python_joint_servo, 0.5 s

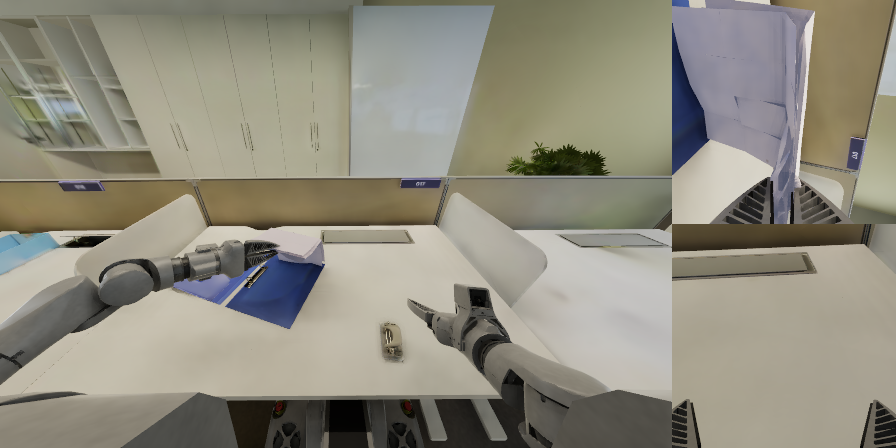R joints -122 -2 0 -173 13 -65 -19, 223 -248 117, 81 -10 -58, -12 -99 0, 119. L joints 100 59 -23 -110 -159 35 22, 384 232 195, 70 -64 -31, 30 -12 95, 12. Base. Camera -122 26 582, 87 0 -50, 0 -100 0
right.servo_j([-2.134, -0.036, -0.004, -3.015, 0.234, -1.129, -0.324])
right.gripper.move(0.119)
left.servo_j([1.745, 1.029, -0.403, -1.915, -2.772, 0.603, 0.379])
left.gripper.move(0.012)
base.move(0.000, 0.000, 0.000)

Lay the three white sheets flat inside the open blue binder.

right.gripper.move(0.120)
left.servo_j([1.871, 0.957, -0.471, -1.922, -2.714, 0.665, 0.397])
left.gripper.move(0.000)
